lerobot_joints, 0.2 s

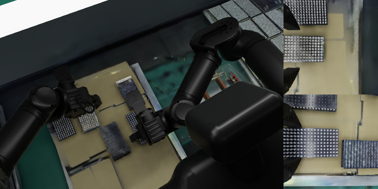R joints -81 -13 113 -126 -146 -36 -83, 267 51 50, 20 -1 -98, -6 -100 0, 68. L joints 78 124 67 -104 149 40 56, 454 207 84, 16 -1 -99, -12 -99 -1, 83. Camera 24 212 1000, 37 -22 -90, -52 -86 0
{"right_j1.pos": -80.9, "right_j2.pos": -13.3, "right_j3.pos": 112.5, "right_j4.pos": -126.3, "right_j5.pos": -145.6, "right_j6.pos": -35.6, "right_j7.pos": -83.0, "right_grip.pos": 63, "left_j1.pos": 78.2, "left_j2.pos": 124.3, "left_j3.pos": 66.8, "left_j4.pos": -104.0, "left_j5.pos": 148.6, "left_j6.pos": 40.0, "left_j7.pos": 56.3, "left_grip.pos": 77}

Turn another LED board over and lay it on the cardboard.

{"right_j1.pos": -82.1, "right_j2.pos": -12.6, "right_j3.pos": 114.5, "right_j4.pos": -126.1, "right_j5.pos": -147.5, "right_j6.pos": -36.7, "right_j7.pos": -80.5, "right_grip.pos": 53, "left_j1.pos": 80.5, "left_j2.pos": 125.1, "left_j3.pos": 66.1, "left_j4.pos": -102.9, "left_j5.pos": 145.7, "left_j6.pos": 39.2, "left_j7.pos": 53.9, "left_grip.pos": 75}
